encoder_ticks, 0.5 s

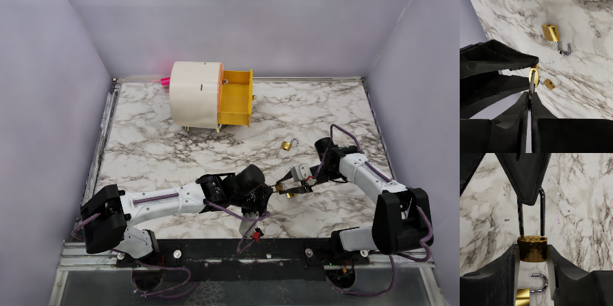R joints 9 79 46 -58 -68 -109, 189 -125 120, -17 92 -37, 92 28 27, 31. L joints -68 83 56 -19 12 109, 158 -80 151, 7 -71 -70, 7 71 -70, 4. Camera -154 49 962, 49 -1 -87, -1 -100 0
2156,2953,2567,1393,1276,806,31,1274,2994,2690,1834,2180,3290,4

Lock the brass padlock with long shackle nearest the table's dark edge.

2156,2951,2566,1386,1293,808,0,1270,2992,2672,1857,2178,3289,0
